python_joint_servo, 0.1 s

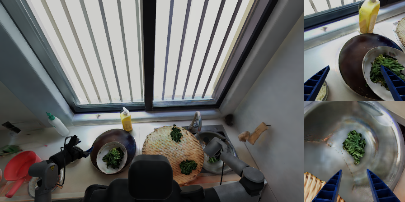R joints -35 -95 48 -107 -60 64 1, 369 -519 289, 26 -39 -88, -81 -59 2, 49. L joints 19 52 57 -124 -87 -77 -66, 341 412 468, 76 -31 -58, -38 -92 0, 102. Camera -91 -27 1367, 69 -1 -73, 0 -100 1
right.servo_j([-0.615, -1.656, 0.832, -1.862, -1.048, 1.122, 0.015])
right.gripper.move(0.049)
left.servo_j([0.332, 0.899, 0.991, -2.156, -1.519, -1.340, -1.149])
left.gripper.move(0.102)

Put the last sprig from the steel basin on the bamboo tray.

right.servo_j([-0.512, -1.627, 0.889, -1.704, -0.924, 0.862, -0.099])
right.gripper.move(0.050)
